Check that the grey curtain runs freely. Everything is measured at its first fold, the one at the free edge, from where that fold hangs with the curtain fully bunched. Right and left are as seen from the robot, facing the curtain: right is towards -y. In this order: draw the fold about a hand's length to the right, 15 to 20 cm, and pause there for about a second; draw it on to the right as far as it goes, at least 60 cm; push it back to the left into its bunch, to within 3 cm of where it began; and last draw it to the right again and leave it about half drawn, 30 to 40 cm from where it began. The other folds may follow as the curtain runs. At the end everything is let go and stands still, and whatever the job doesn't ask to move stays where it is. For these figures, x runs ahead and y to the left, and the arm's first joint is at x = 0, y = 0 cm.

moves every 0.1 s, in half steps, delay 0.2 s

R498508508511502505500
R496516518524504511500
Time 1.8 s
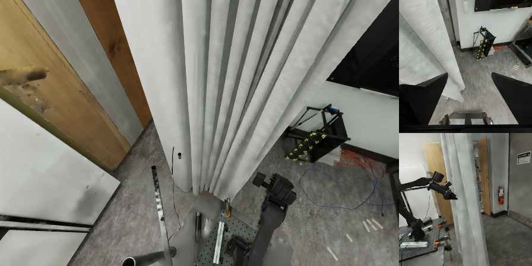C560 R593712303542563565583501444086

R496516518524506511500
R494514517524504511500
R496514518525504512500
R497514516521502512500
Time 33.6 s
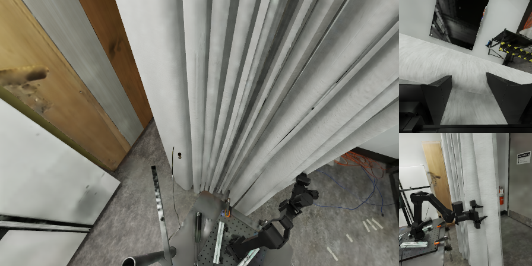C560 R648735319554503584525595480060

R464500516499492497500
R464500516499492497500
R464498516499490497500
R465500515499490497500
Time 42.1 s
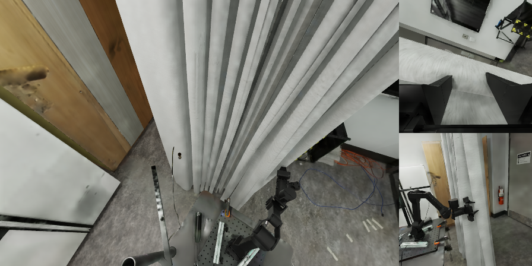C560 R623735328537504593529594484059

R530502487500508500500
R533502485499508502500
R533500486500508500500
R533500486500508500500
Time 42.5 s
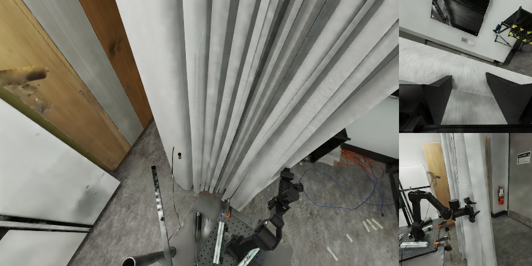C560 R628735327540504591528594484059

R532502488499508502500
R535504485499508502500
R527500488500506500500
R527500488500506500500
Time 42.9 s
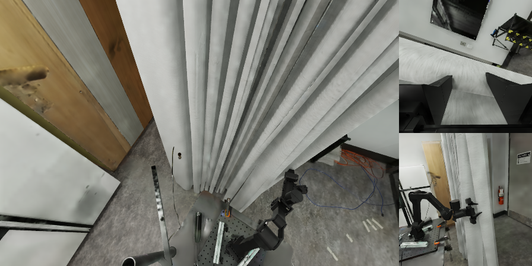C560 R634735324544504590528594482059

R530500487500508500500
R533502486500508500500
R533502485500508500500
R533504485499508502500
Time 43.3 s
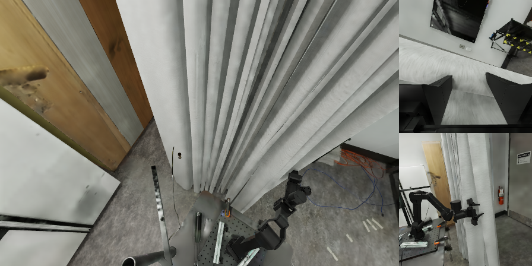C560 R639735323547504588527594481059

R533502485499508502500
R533502485500506500500
R528502486500506500500
R527504488500506500500
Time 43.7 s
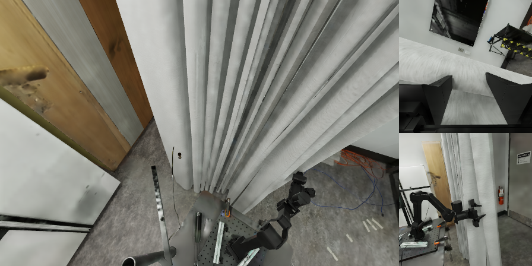C560 R645735320551504586526594480059

R530504487500506500500
R533502485500508500500
R533502486500508500500
R533502486499508502500
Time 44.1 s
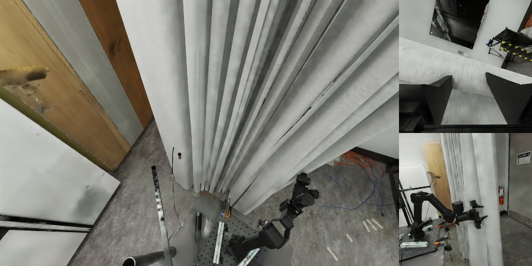C560 R650735319553504585526594480059

R533502485499506502500
R532502484500506500500
R528504486500506500500
R525504489
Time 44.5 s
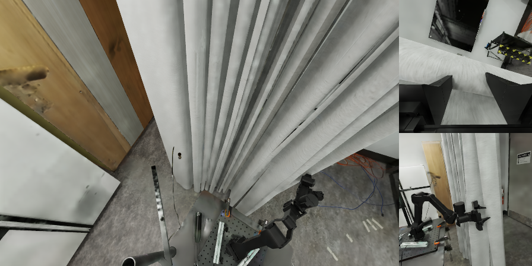C560 R655735316556504583525594479059

R525504489499506502500
R524504487499506502500
R520504489
R519504491500504500500
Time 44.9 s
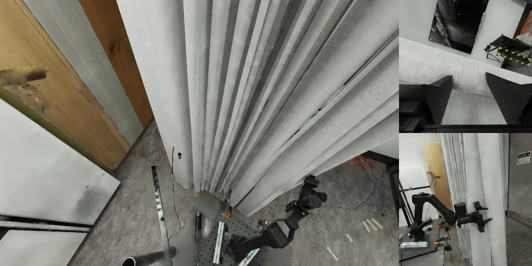C560 R659735315558504582525595478059

R518504490
R518504490
R516506490499504502500
R514504493
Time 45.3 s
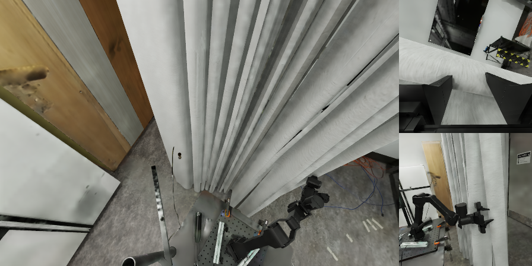C560 R663735314559503581524595478059

R514504493
R514504493500504500500
R512504492
R512506492
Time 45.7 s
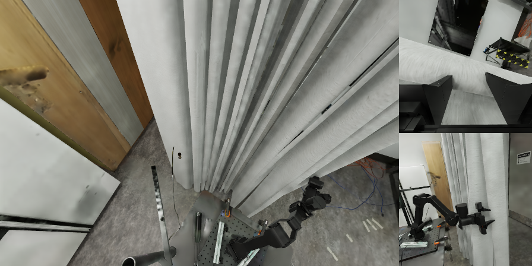C560 R664735313560504580524595478058

R513506491499504502500
R512504492
R512502492
R514504493499504502500
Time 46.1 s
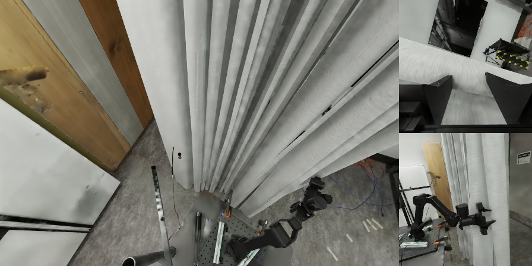C560 R666735312561503579524595478058

R512504492
R510504492
R507504494
R506506496
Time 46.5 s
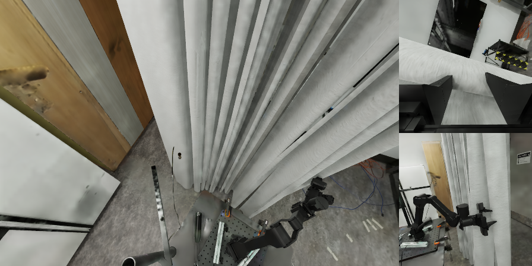C560 R668735312562504579523595477058

R504506495
R504506495
R503506497
R504504495
R502504496
R502504496
R502504496
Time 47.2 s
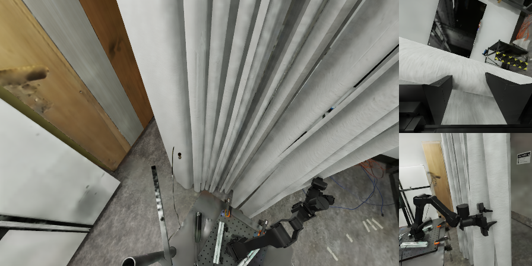C560 R669735312562504578523595477058

hold
hold
R499500502500502500528
R499502502500502500528
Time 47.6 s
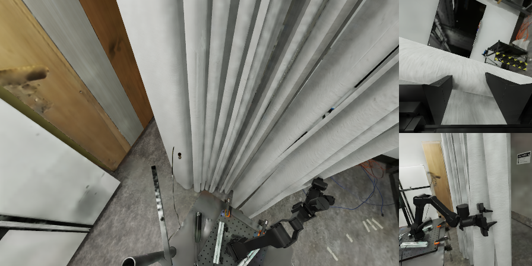C560 R669735311562504578523595477058

R500500500499500497521
hold
hold
hold
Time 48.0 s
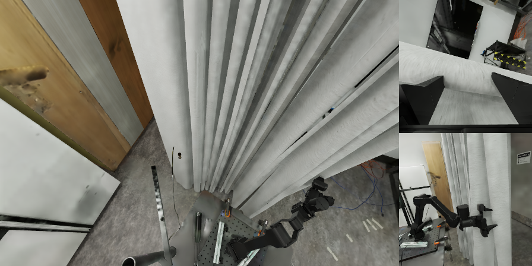C560 R669736311564505577520595477086

hold
R493498490500502500500
R490498478
R488500473500504500500
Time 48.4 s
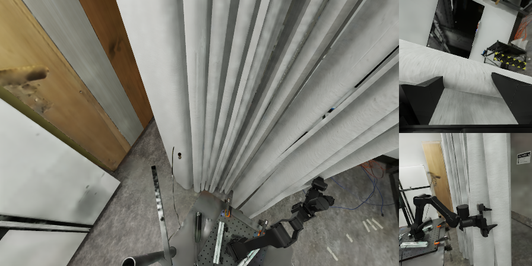C560 R669736311563504577521595477086

R486500474
R483502475500504500500
R485500475
R487502476500504500500
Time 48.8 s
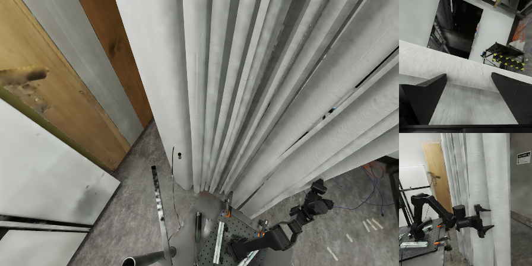C560 R667736306565504576521595477086

R490502482
R490500484
R484500486
R484500486
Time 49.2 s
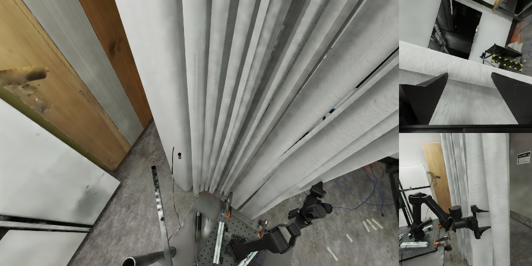C560 R664735301567504574521595476086

R485500489500502500500
R487500490
R490500489
R491500491
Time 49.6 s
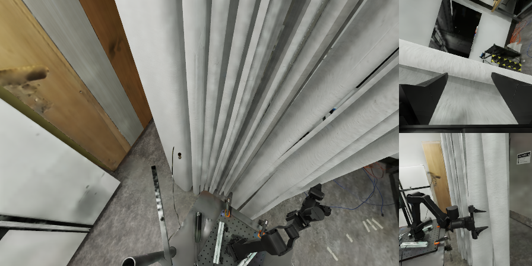C560 R661735299567504574520595476086

R491500491
R491500491500502500500
R492500494
R492500494
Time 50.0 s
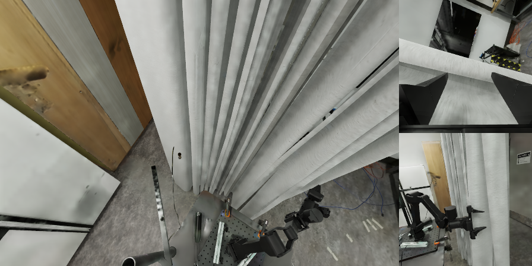C560 R659735297568504574520595476086

R494500495
R494500495
R492500494
R492500494
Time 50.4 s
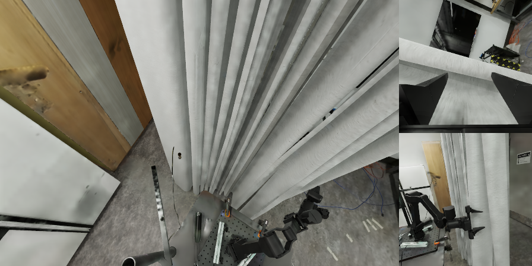C560 R658735296568504573520595476086

R492500494500502500500
R494500495
R494500495
R494500495
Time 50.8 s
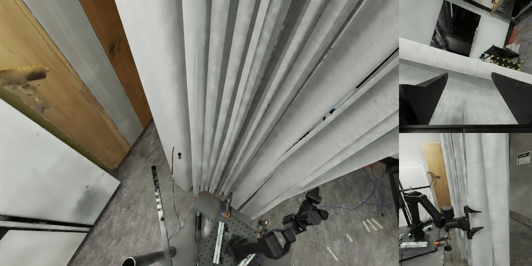C560 R656735294569504573520595476086

R495500496
hold
hold
hold
